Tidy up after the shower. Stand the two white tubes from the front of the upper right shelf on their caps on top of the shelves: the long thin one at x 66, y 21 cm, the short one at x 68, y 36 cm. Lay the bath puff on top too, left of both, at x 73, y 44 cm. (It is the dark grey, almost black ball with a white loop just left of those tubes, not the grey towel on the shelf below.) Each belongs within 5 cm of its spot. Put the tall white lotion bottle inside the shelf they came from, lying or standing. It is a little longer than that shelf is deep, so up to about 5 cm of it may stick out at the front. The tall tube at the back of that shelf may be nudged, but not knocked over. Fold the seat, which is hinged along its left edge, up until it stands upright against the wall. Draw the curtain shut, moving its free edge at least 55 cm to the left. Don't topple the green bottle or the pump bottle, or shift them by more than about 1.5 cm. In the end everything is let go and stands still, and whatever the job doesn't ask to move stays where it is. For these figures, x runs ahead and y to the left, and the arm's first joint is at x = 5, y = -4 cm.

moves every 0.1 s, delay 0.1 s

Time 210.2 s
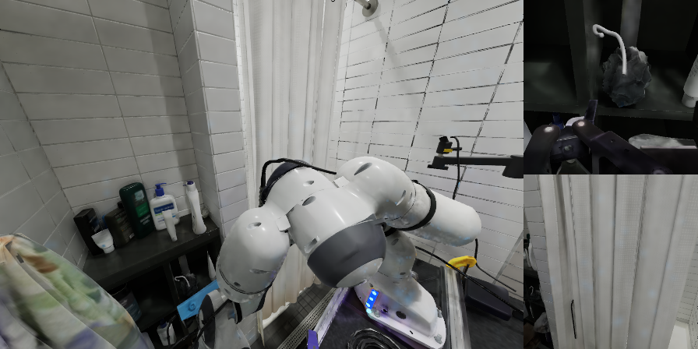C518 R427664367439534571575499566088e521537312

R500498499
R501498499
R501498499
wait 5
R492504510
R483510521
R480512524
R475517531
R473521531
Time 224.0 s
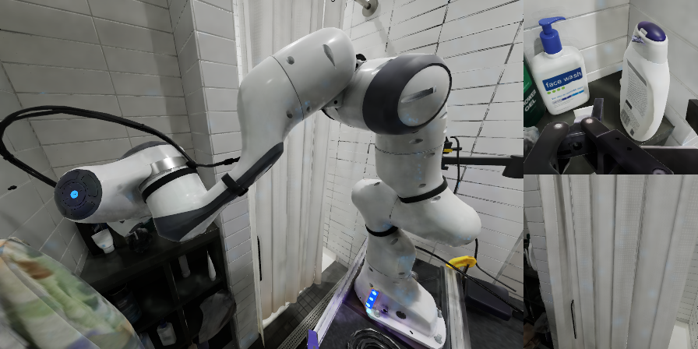C518 R425562377486547587599503514079e547491332

R503506504497506497500
R502506504497506497500
R500507502498504497500
R498507500498503497500
R497507498498502497500
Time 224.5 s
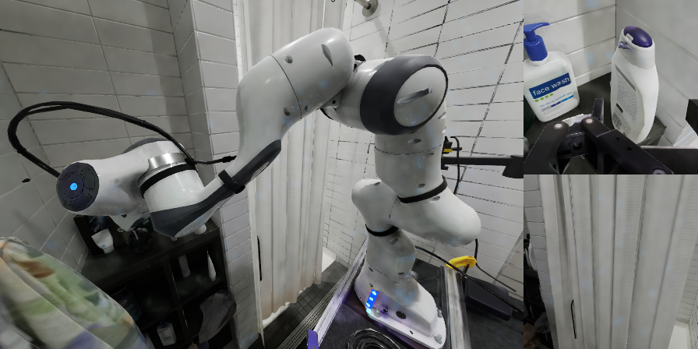C518 R428561380491548587600503509079e547491333

R497507497498501497500
R497507497498501497500
R497507497498501497500
R497506498499501497500
R497504499
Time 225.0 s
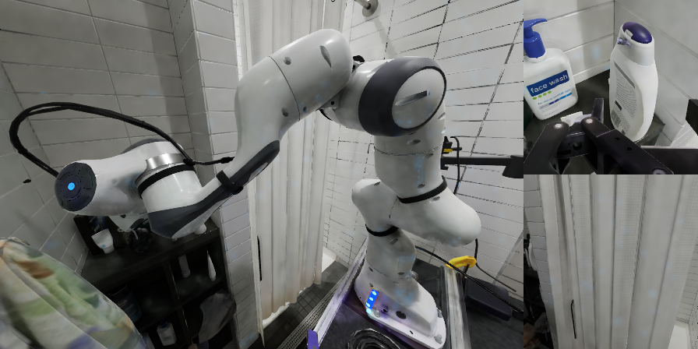C518 R428562379493549587600502508079e546492333

R498502500
hold
hold
hold
hold
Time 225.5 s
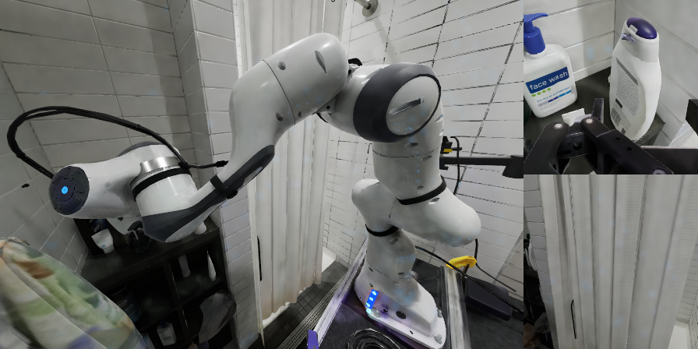C518 R427563379494549587600500507079e545493332

hold
hold
hold
hold
hold
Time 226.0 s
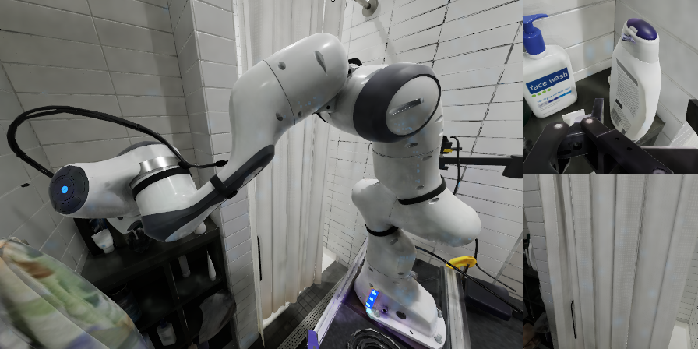C518 R427563379494549587600500507079e545493332

hold
hold
hold
hold
hold
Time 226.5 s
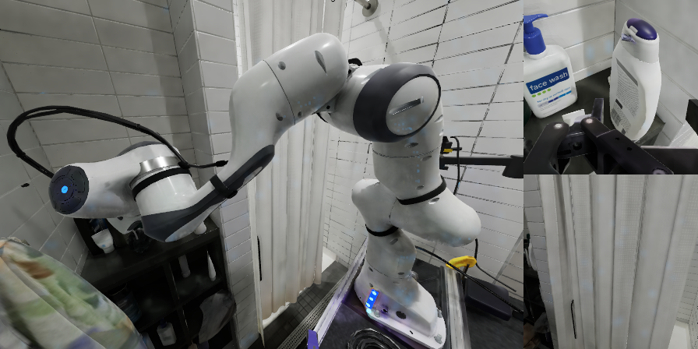C518 R427563379494549587600500507079e545493332

hold
hold
hold
hold
hold
hold
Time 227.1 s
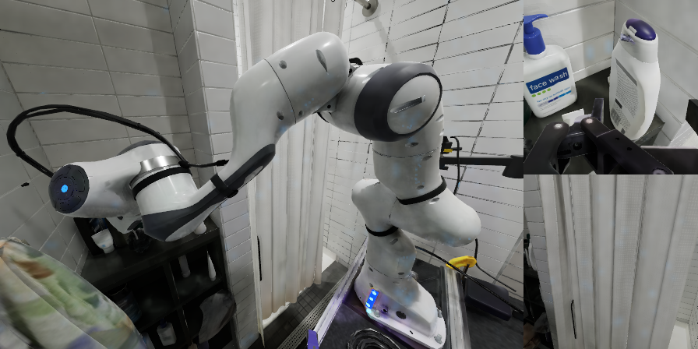C518 R427563379494550587600500507079e545493332

hold
hold
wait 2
R504506507500492500494
R509512513500485500494
R513517519500478500494
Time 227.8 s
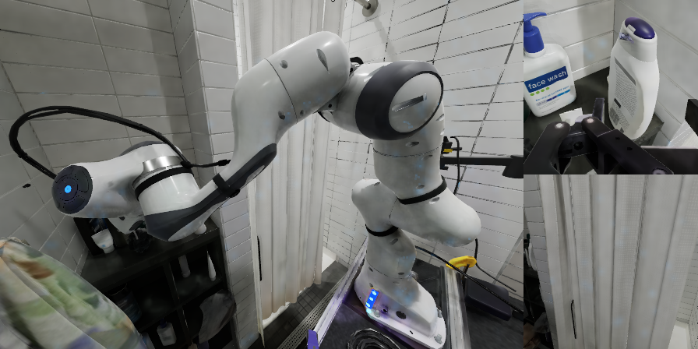C518 R427564380492549587600499510075e546492333

R519519522499475501500
R518521524498476501500
R516523525497478501500
R507522525497485502500
R498520524497491502500
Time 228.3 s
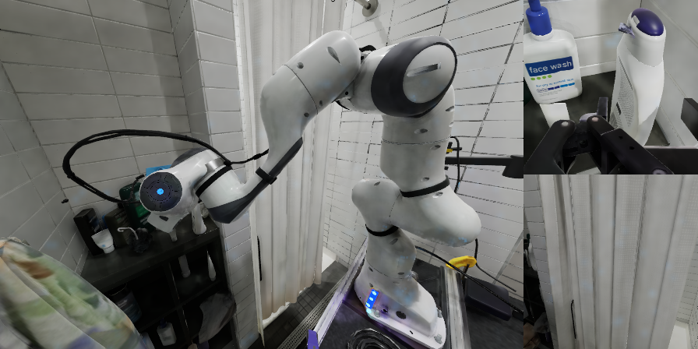C518 R431571389470549582593498536071e556485340

R493513516498496502500
R487510514500498502495
R484509514501498502495
R482511515
R483509514
